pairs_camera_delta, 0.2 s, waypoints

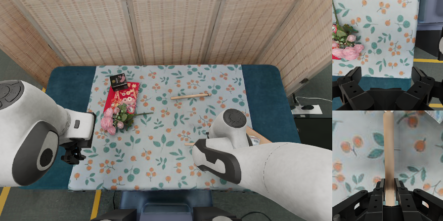R 209 157 814, 1 41 91, 0 91 -41, 16. L -271 110 575, -1 42 91, 1 91 -42, 85. Camera 878, -1 -41 -91

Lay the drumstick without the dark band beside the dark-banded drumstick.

R: position x=-2 y=-14 z=-16 rotation rx=+0.4 ry=-0.2 rz=-0.4 grip=-15
